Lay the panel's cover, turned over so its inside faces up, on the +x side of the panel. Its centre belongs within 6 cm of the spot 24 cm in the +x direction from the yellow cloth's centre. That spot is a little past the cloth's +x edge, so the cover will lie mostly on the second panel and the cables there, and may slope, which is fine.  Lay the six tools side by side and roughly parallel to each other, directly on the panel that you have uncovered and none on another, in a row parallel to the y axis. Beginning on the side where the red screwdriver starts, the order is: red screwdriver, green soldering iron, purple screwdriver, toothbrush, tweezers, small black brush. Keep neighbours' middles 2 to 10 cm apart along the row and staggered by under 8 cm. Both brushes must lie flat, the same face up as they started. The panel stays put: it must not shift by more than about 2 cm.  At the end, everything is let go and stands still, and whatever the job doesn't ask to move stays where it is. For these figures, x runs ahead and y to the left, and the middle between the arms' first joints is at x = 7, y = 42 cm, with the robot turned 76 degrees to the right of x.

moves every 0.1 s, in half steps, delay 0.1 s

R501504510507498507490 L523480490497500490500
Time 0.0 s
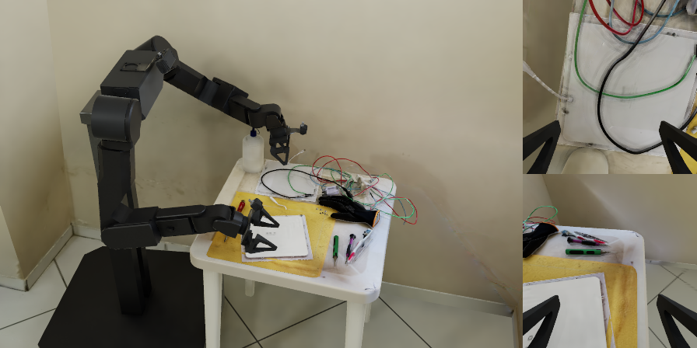C534 R513782584593535492491502400099e392780584 L522786700528596498494500400100e461742757

R502508518516496517490 L546460481494498481500
R504500524520494514494 L554452476492498479500
R513490525517496510490 L561442468492500477500e539474486
R513488525517496512490 L561444472492498477500e541470488
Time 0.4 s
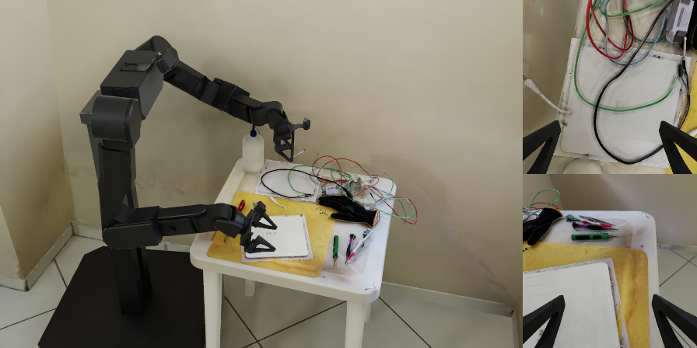C534 R511787588588548499494510401087e393781585 L529780697538592494495496400100e462742756

R513488525519496512494 L558448480496498478500
R512486521519496510490 L555456482494496481500
R512488523519496512490 L558454474492496479500
R510492519517498512495 L562448474492498479500
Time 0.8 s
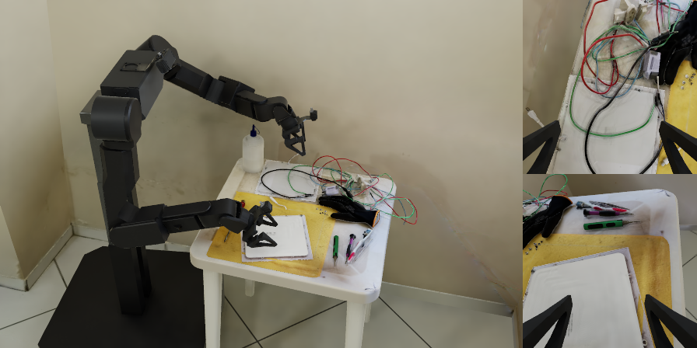C534 R512788593581558510496522402071e398781586 L539771693552585491495492400100e468739753

R512492519519498512490 L562448476492498479500
R510498519520498514490 L562448478492496479500
R512500517520498514495 L558450476492496479500
R512502519520498516491 L560448476494498479500
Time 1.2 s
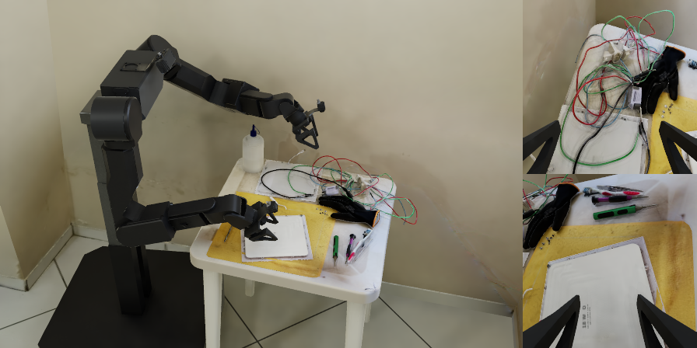C534 R512788598573565520496533406057e402781588 L550762688564576487495487401100e471739749

R512504519520498516490e532498497 L560448476494498479500
R512502521520496514494e531496493 L560448478492496479500
R510506521516494517490 L558448478492496479500
R510506521518494518490 L560450478494496479500
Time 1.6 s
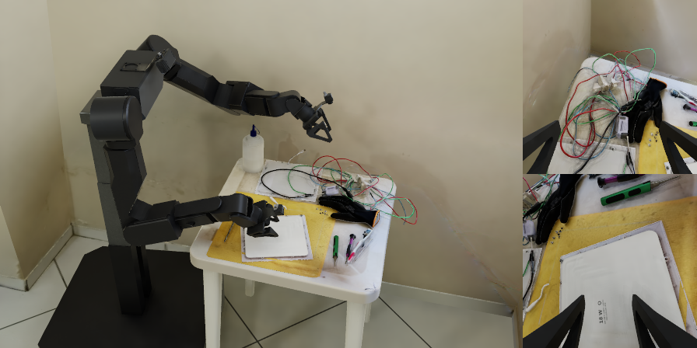C534 R513789603564570531493545411046e408781589 L561752683575564484494482402100e475739743

R512504521518496516495 L558450478494496481500
R512502523518496514490e530494483 L558448478492496481500
R509504527520496516490e530492477 L560448478492498479500
R506508521514492517494 L558452478492498481500
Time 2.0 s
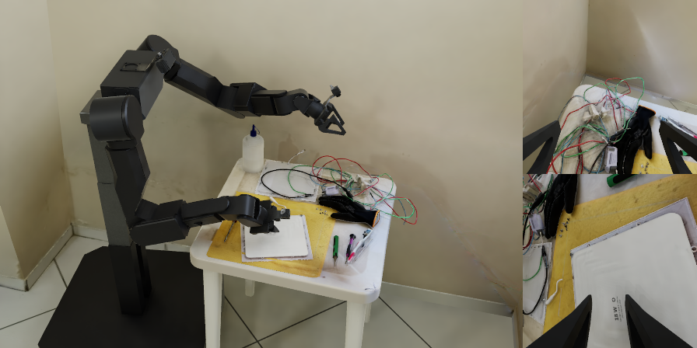C534 R513791608554573542490556418030e413781588 L571743679584550482492479403100e479739737

R509506513516494517491 L556452478492496481500
R510506517516496518490 L558450476492496481500
R510504519516496517494e533488469 L556454476492498483500
R511506527522494520492e536484462 L535472486495498490500
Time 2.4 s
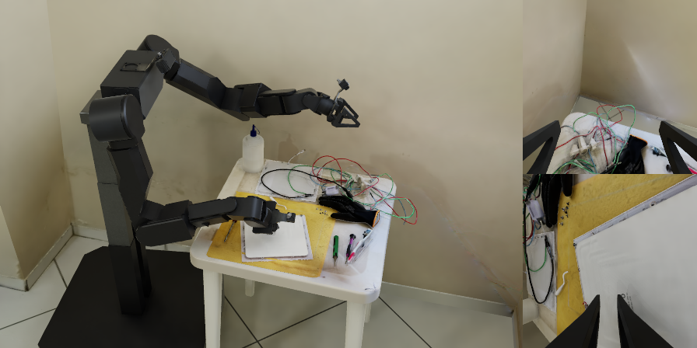C534 R514792612543573553485564424017e418779586 L582733675592536481490475404100e483738731

R506514521519490524492 L514492499
R510518515521494524487 L506500499
R508520515520496520493e531484473 L504498498
R505532506511500513500e514486460 L504498498
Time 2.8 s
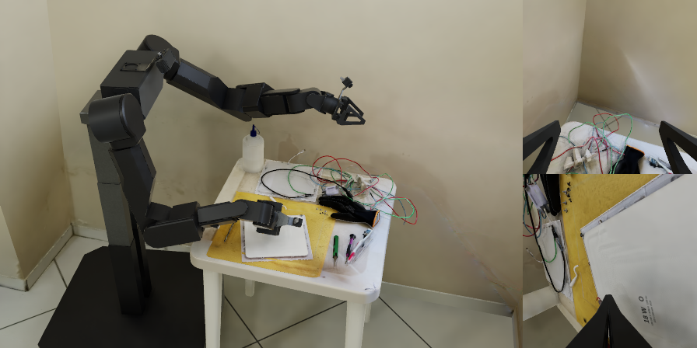C534 R514795618528569567479573435000e423777582 L584731674593533481490474404100e485737729

R498546484494498505500 L504498498
R494540477 L504498498
R488530483e492490463 L504496498
R485526475e489488451 L502494498
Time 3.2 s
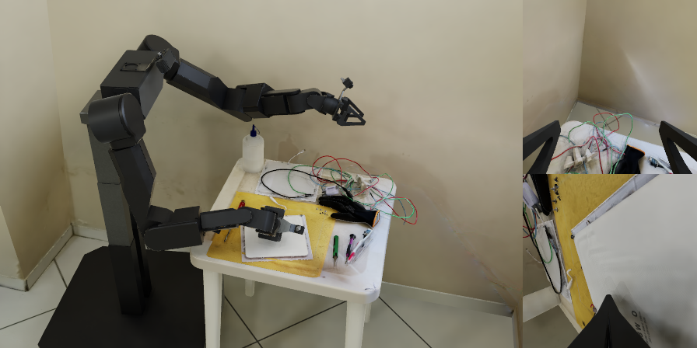C534 R515800619527567569478574437000e425776577 L585732674592534482491474404100e485737728

R478532464495498507500 L502494498
R484522480
R483518490
R482516486e488490465
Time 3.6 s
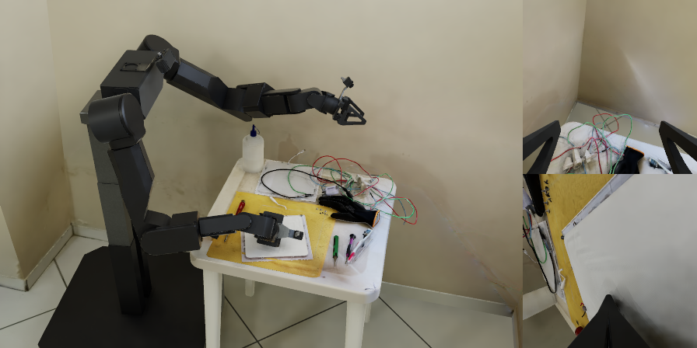C534 R514802614526568568478573436000e424774571 L585731674593533482490474404100e485737728

R482516480e488486457
R481518470494500505500
R483516476
R481516476
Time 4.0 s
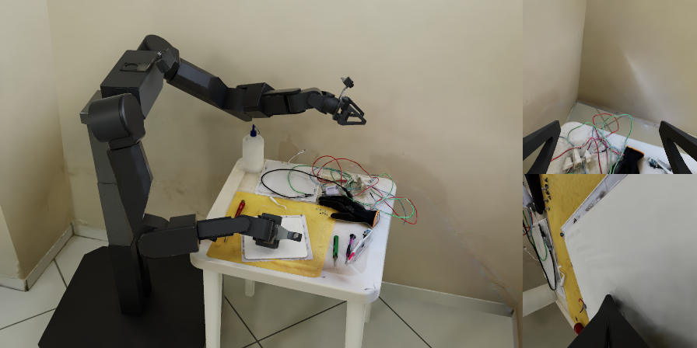C534 R512802613526567569478574436000e423772566 L585731674593533482490474404100e485737728

R480516480e487488467
R482516484e489490471
R482516486494498505500
R487516493
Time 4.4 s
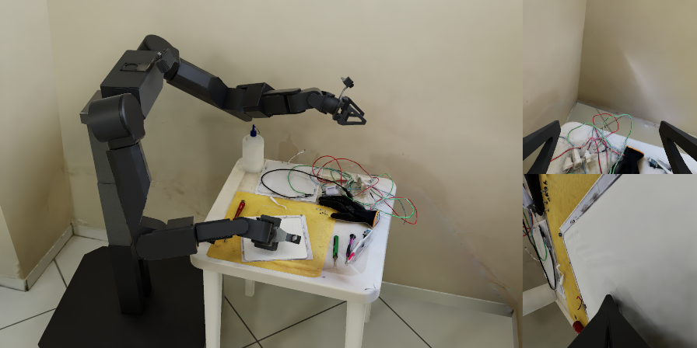C534 R512802611527567569478574437000e422771563 L585731674593533482490474404100e485737728

R487516493
R487516493
R487516493
R489514493
R489514493
R489514495
R489514495
R489514495
R489514495
R489514495
R491514495
R489514495
R489514495
R489514495
R486512481
R483508470
R479508454
R478508446
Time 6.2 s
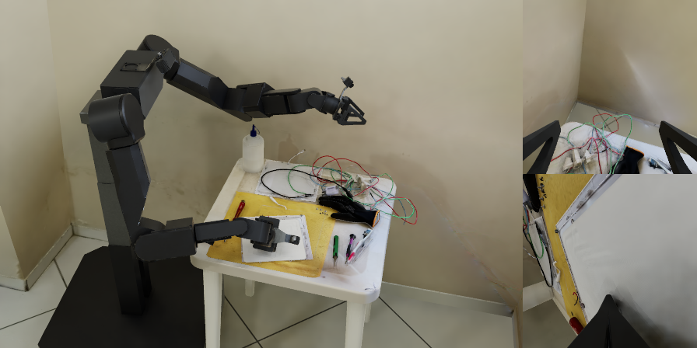C534 R510802608525568569479573435000e421770560 L585731674593533482490474404100e485737728

R478510440e473478450
R478508438e475474448
R480508438
R481508448
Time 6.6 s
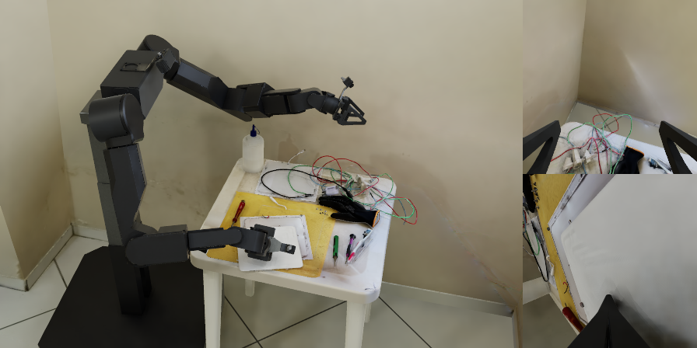C534 R506802598525569568478573435000e417767553 L585731674593533482490474404100e485737728

R487508467
R494510479e493492487
R499480490e498488482
R497452490
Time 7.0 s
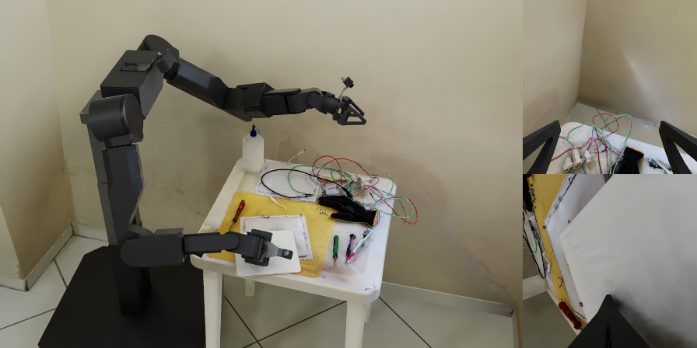C534 R504802593525569568477573435000e415765549 L585731674593533482490474404100e485737728

R495450470513498493500
R495452454526496481500
R497478450517504490500e476476466
R494494438518506494500e482470462
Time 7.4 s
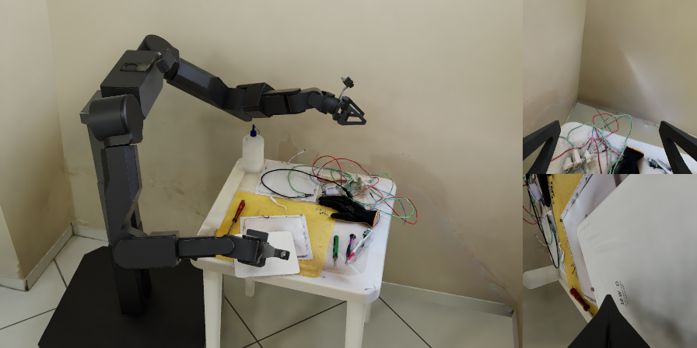C534 R501796587526561575479579442000e411762545 L585731674593533482490474404100e485737728

R490488437523498490500
R492498439521502494500
R493500430523506494500
R495490430529504489500e500476476
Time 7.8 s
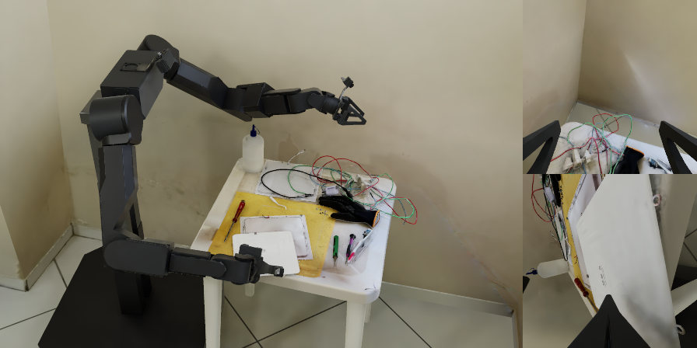C534 R497796577526549583484587453000e407758539 L585731674593533482490474404100e485737728

R499494428523508492500e507470471
R495510432514504497514
R506500455519502492508
R515498466519504490506
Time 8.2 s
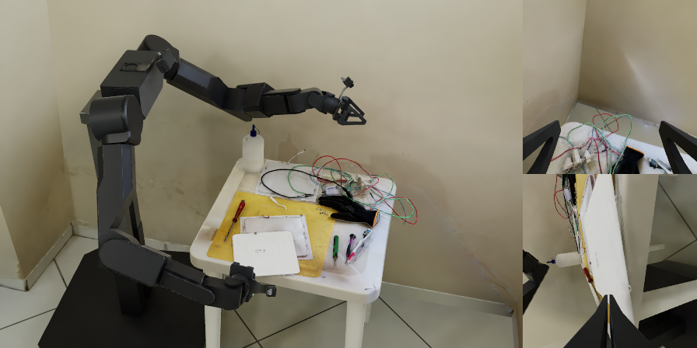C534 R492798564527536589487593466005e407754535 L585731674593533482490474404100e485737728

R528486481515506488500e530492495
R532490495511506491525e532490495
R520502500503500494526
R524498496505504493516
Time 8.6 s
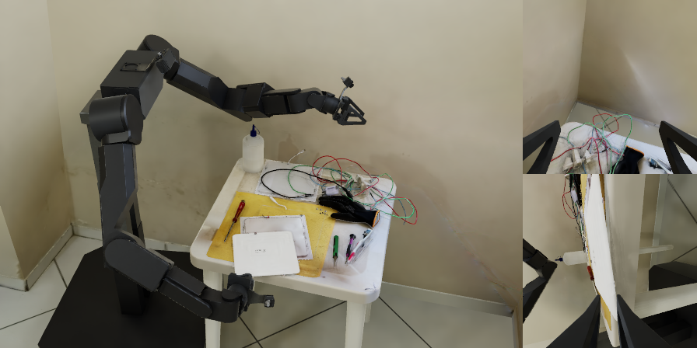C534 R491801561528529591489596473023e410753535 L585731674593533482490474404100e485737728

R526494501507504493500
R531492509507502491500
R532492515507502491500e531502507
R529494513507502491500e531500507
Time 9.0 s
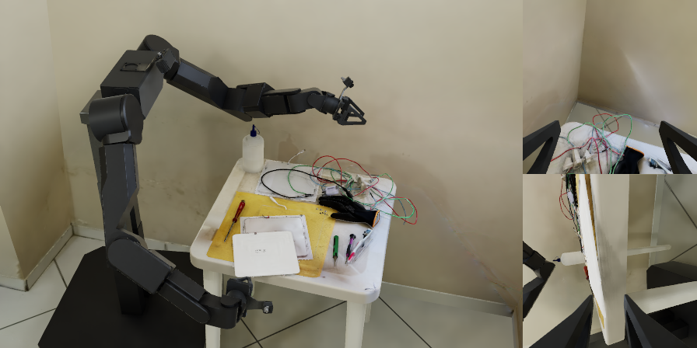C534 R491804559529528591488596474031e411754536 L585731674593533482490474404100e485737728

R525492508505500491500
R528484503505504491500
R531478509505504491500
R529476511505502491500
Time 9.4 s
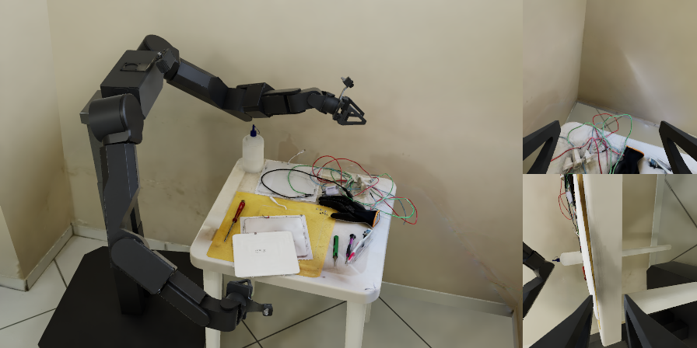C534 R491806559529528591488596474031e413754536 L585731674593533482490474404100e485737728

R529476513505500491500
R529476513505500491500
R525480510505500491500
R513490505
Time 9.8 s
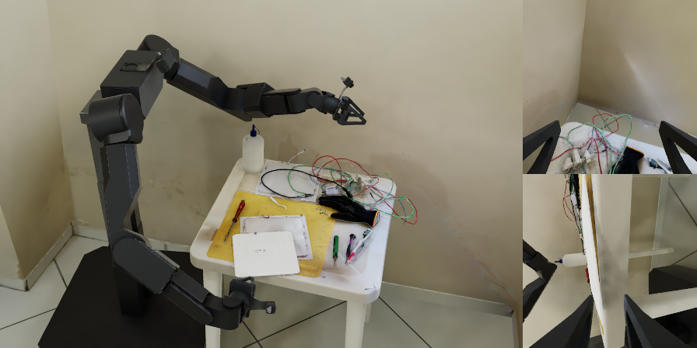C534 R493804560530526592491597476031e414754536 L585731674593533482490474404100e485737728

R504498500
hold
hold
hold
hold
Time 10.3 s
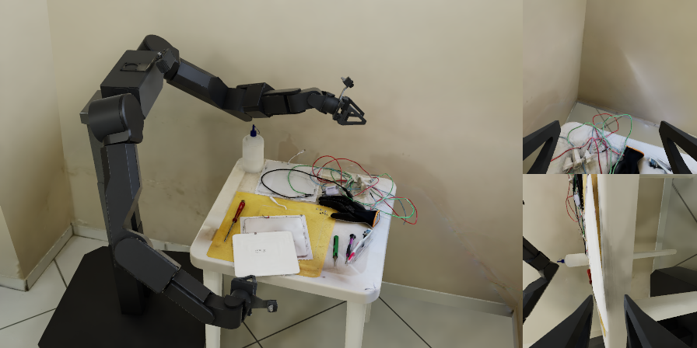C534 R494804561530525592491597477031e415754537 L585731674593533482490474404100e485737728

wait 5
R501500514
R503502526
R497502534
R493504529
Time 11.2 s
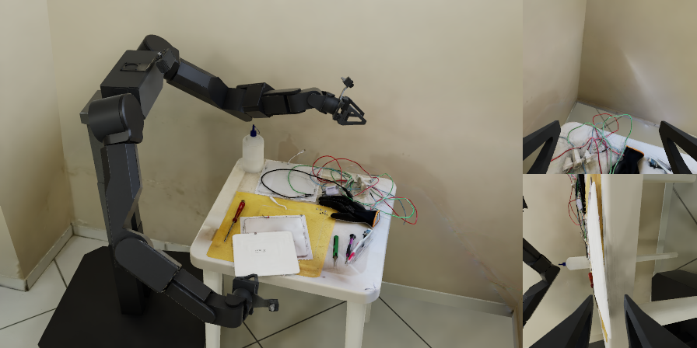C534 R496803562533524592492597478031e415754537 L585731674593533482490474404100e485737728

R485510526498496502500
R482516524496496504500
R481516528496494504500
R485514528498496504500
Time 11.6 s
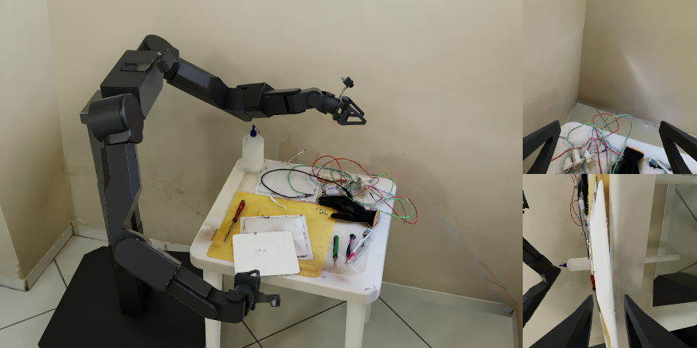C534 R497802565533523591493597478031e415755538 L585731674593533482490474404100e485737728

R483514530498494504500
R479516528498494504500
R480516522498494504500
R480516516498494504500
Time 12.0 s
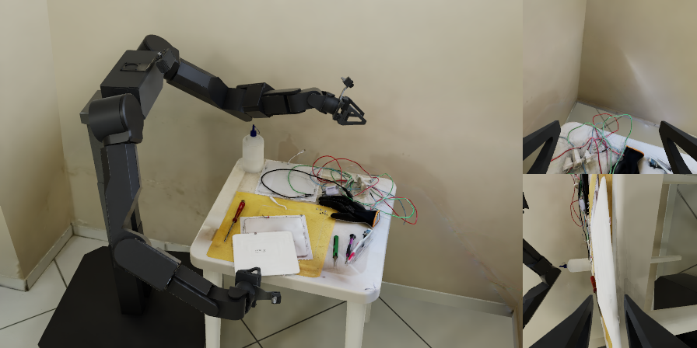C534 R498802567533523591493597478031e414756538 L585731674593533482490474404100e485737728

R481516514496496504500
R483516512496496504500
R481514514498494504500
R481514512498494504500
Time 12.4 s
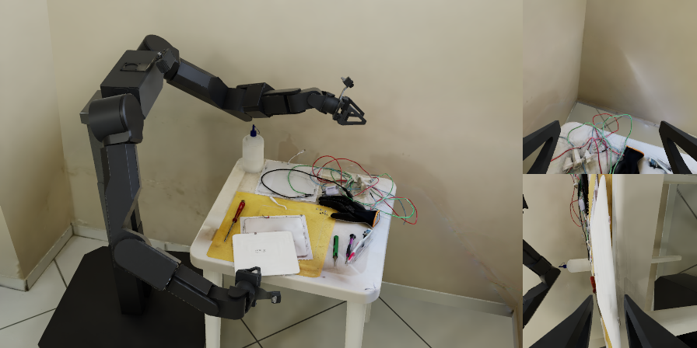C534 R498802568533523591493597478031e414756538 L585731674593533482490474404100e485737728

R485510510
R490506505
hold
hold
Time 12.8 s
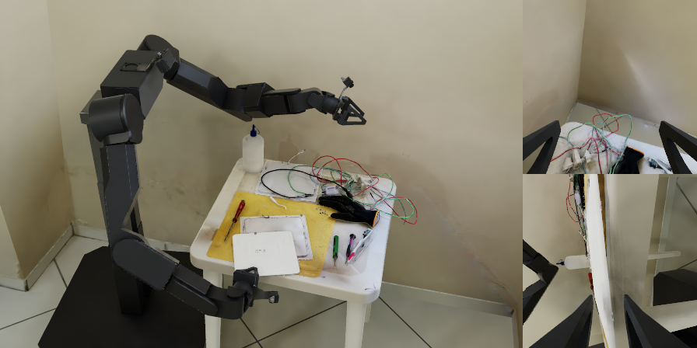C534 R495804569531524592492597477031e413756538 L585731674593533482490474404100e485737728

hold
R500500500498500500476
R500500500500500500476
R500500498500500500488
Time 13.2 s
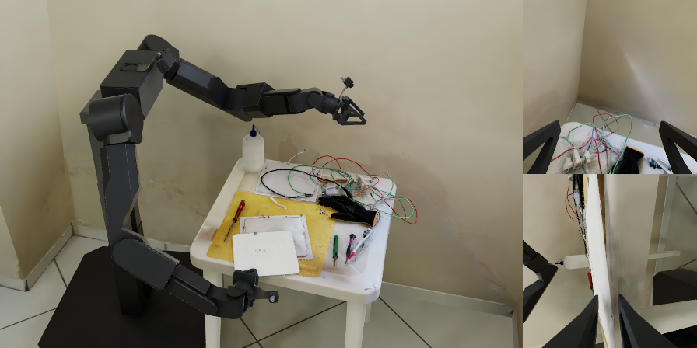C534 R495804570530525592492597477015e413756538 L585731674593533482490474404100e485737728

hold
hold
hold
R500472500
R502444502
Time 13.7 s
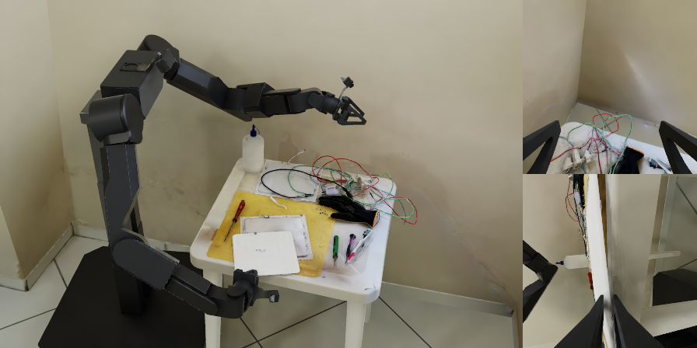C534 R496804570530525592491597477010e413756538 L585731674593533482490474404100e485737728

R498418502497498492491
R500408502495498488492
R501394510486496479494
R500384516477494472500
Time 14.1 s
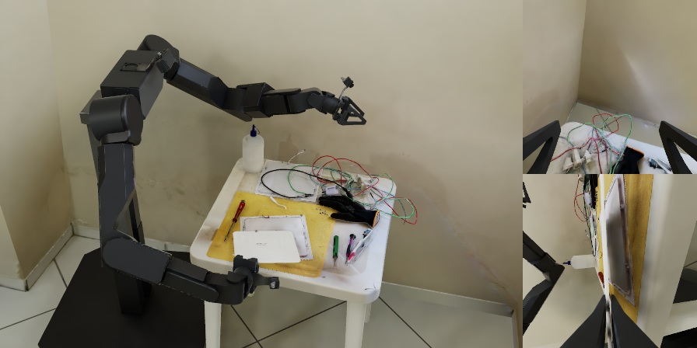C534 R496791572531526591493597475004e408751533 L585731674593533482490474404100e485737728

R501388526473490467500
R507394533474488462500
R508418539476490464500e493488491
R508430537474492464497e498494496
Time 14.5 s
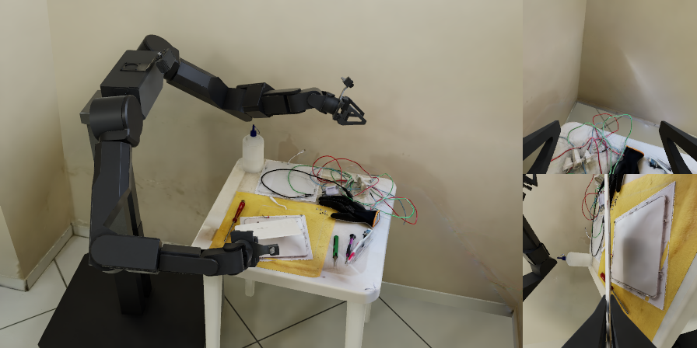C534 R496774576533536587513590458003e404744527 L585731674593533482490474404100e485737728

R512436539476492464497
R510442543476492466497
R512446541476492466497
R515442545474490462497
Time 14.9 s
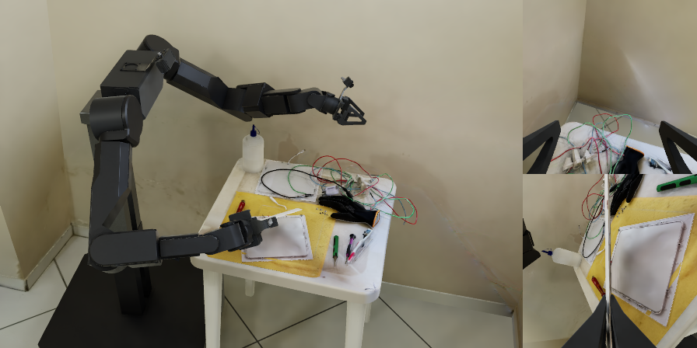C534 R498766583538544581532576444003e404744527 L585731674593533482490474404100e485737728

R519442544474492462498
R517442549476490462497
R515446551476490464498
R515448553478490464498
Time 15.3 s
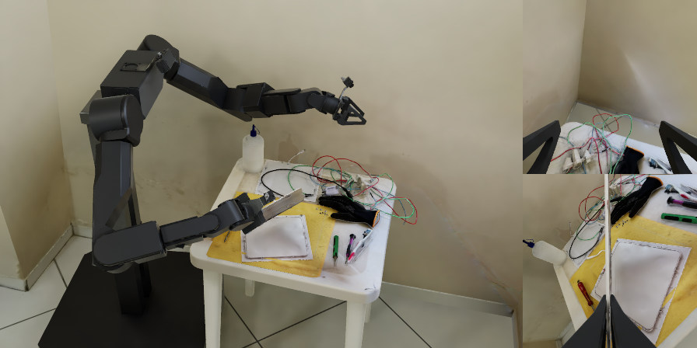C534 R501760590545551573549554432003e406744527 L585731674593533482490474404100e485737728

R516450557478490464498
R516454555478490464498
R516454555478490464498
R514456555478490464498
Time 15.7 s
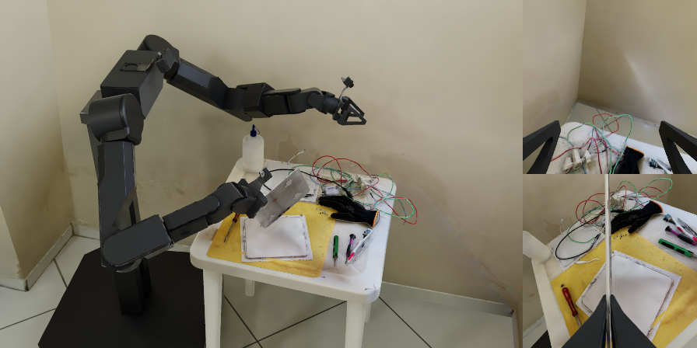C534 R503756598553554566562528427003e411745529 L585731674593533482490474404100e485737728

R514458555478490464498
R514462555478490464498
R514464557483480468498
R512466557487472471498
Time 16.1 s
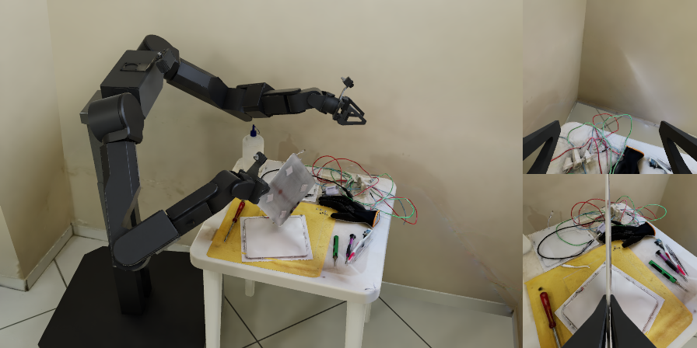C534 R505753607560553560570501429003e417748532 L585731674593533482490474404100e485737728

R521472546485472471498
R524480540485474473498
R528488539485476475498
R526488542485476475498
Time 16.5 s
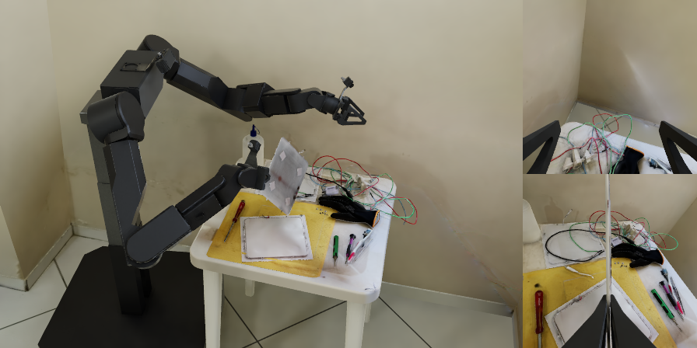C534 R506750617556549567582479447003e425747533 L585731674593533482490474404100e485737728

R526488542485474475498
R526490542485474473498
R530492539485476473498e553498527
R527494544486474477498
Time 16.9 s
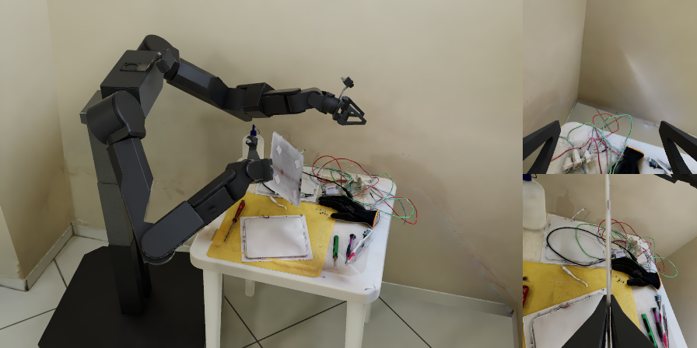C534 R509750625550548572585459468003e434746537 L585731674593533482490474404100e485737728

R527492546485476475498
R529492543485476473498
R525494544485474475498
R525496544486474477498
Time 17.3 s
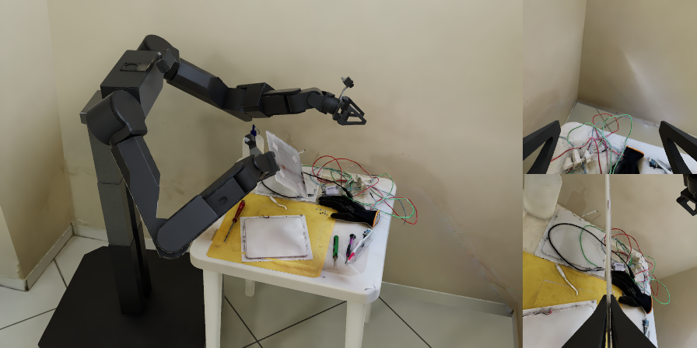C534 R511752634544549576581442490003e443745542 L585731674593533482490474404100e485737728

R525492544485474475498
R527492544485474475498
R523492546485474475498
R525494546483474476498
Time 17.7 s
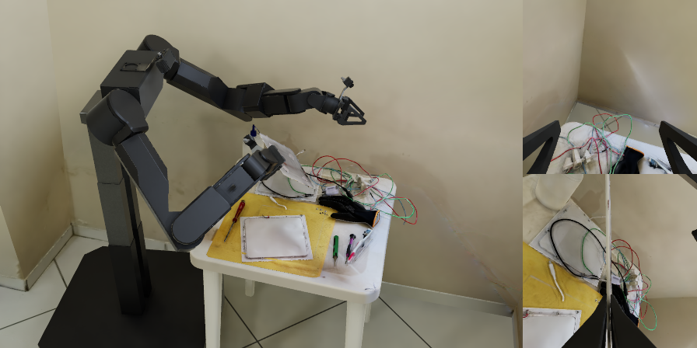C534 R513754642537550578572431511003e451743546 L585731674593533482490474404100e485737728

R521494546483474476498
R523494546483474476498
R521494546485472475498
R525494546483474474498
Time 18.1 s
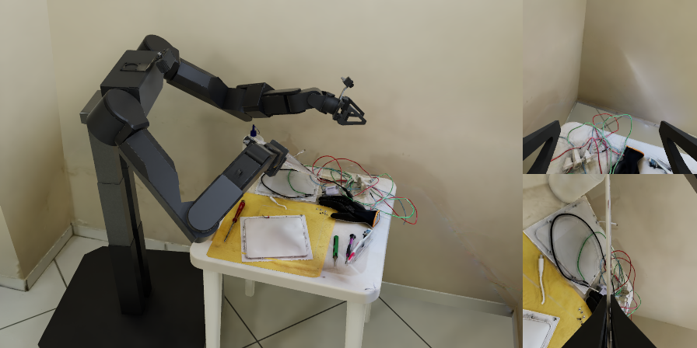C534 R516756651529555578553422535003e462736551 L585731674593533482490474404100e485737728

R519492528490486485498
R517490526493486487498
R519494526490484483498
R521492528488486483498
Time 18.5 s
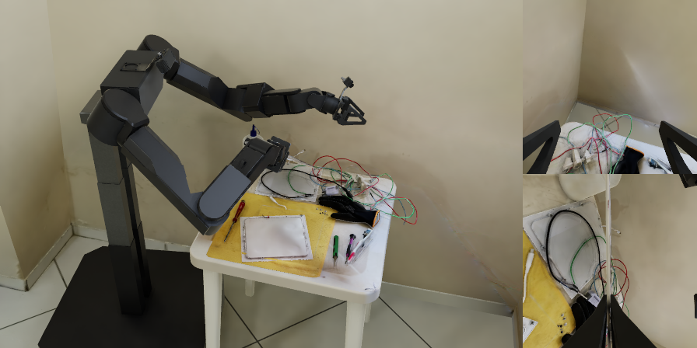C534 R518757657525558578538421547003e468731555 L585731674593533482490474404100e485737728

R516482522495492488498
R516486515497492490498
R517490512495492488498
R520490514493492489498
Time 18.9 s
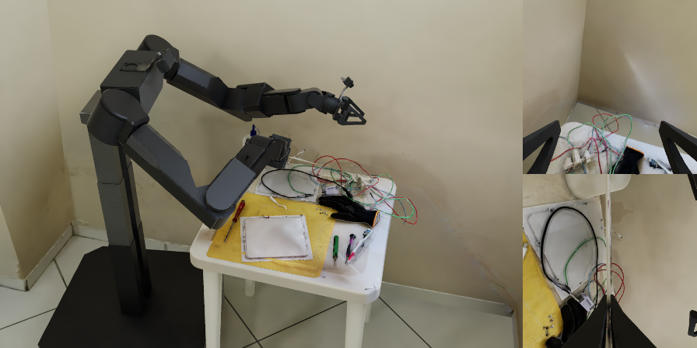C534 R518758661522560577529421554003e472727558 L585731674593533482490474404100e485737728

R518484520495490488498
R518486518495492486498
R518486516495492488498
R513486511497496492498
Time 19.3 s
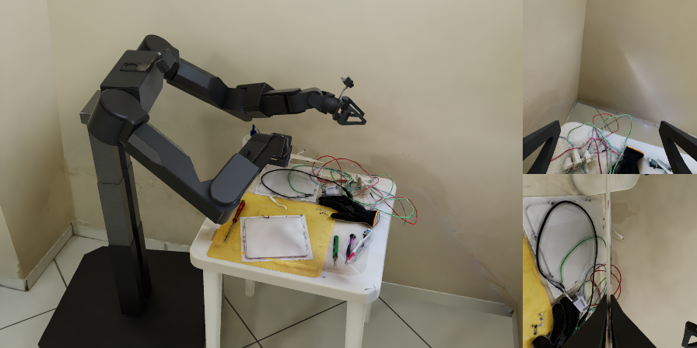C534 R519759664521562576521422559003e475724560 L585731674593533482490474404100e485737728

R515484507499500494498
R514484503
R514484503
R514484503
R512484503
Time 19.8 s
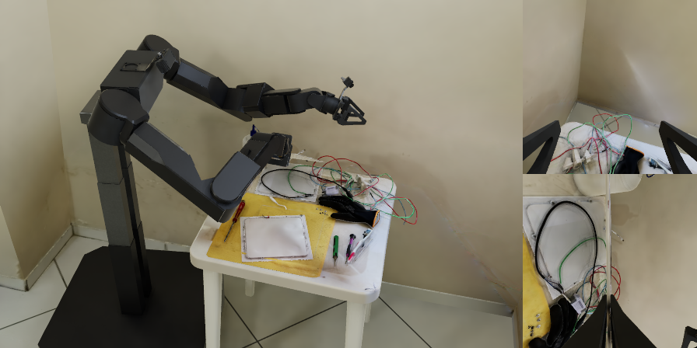C534 R520759664521562575519422559003e476723561 L585731674593533482490474404100e485737728

R508484503
R506490501
R504496502
hold
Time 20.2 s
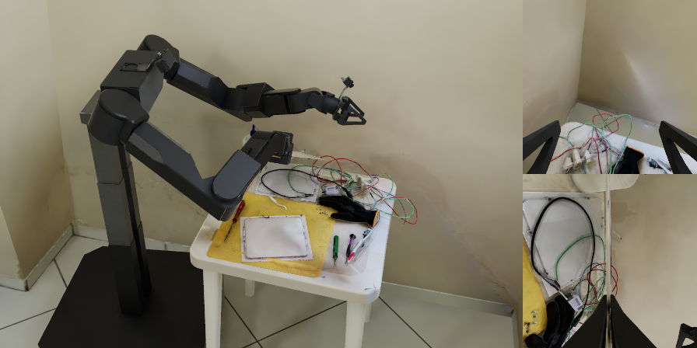C534 R521757665521562575518422559003e477722562 L585731674593533482490474404100e485737728

hold
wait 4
R501526506
R503554512
R494580503
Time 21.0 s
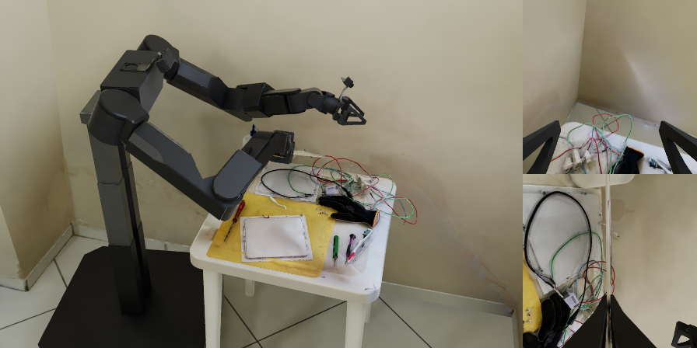C534 R523757665524561576516420559003e477723562 L585731674593533482490474404100e485737728

R485592493499500508498
R481594474497502508514
R484588459497502506505
R483588453497502506500
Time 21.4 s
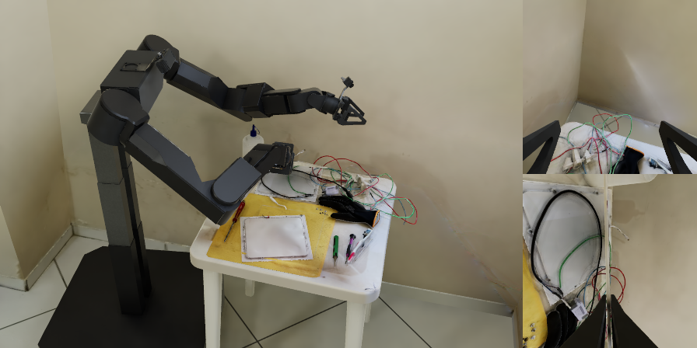C534 R522769666522560577514420558007e475728563 L585731674593533482490474404100e485737728

R485600449497506506500
R484578465497504506500
R481580472495504509507
R485584475497502506506
